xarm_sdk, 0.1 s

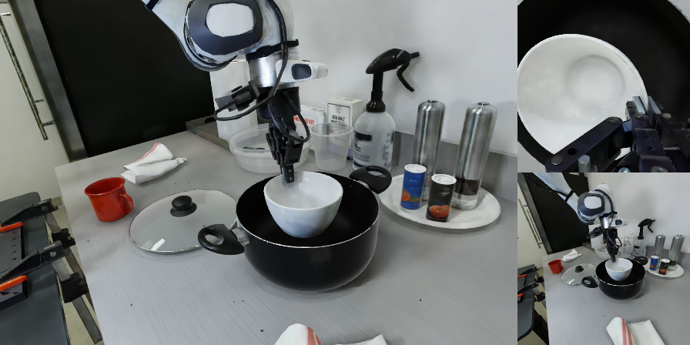R 589 -283 128, -8 -19 -98, 30 93 -20, 6. Camera 257 -673 390, 51 74 -43, 79 -60 -10
arm.set_servo_cartesian([588.9, -283.1, 128.3, -168.2, -1.1, 162.2])
arm.set_gripper_position(58)

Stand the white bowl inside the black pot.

arm.set_servo_cartesian([593.9, -286.0, 90.9, -168.1, 0.1, 161.8])
arm.set_gripper_position(0)
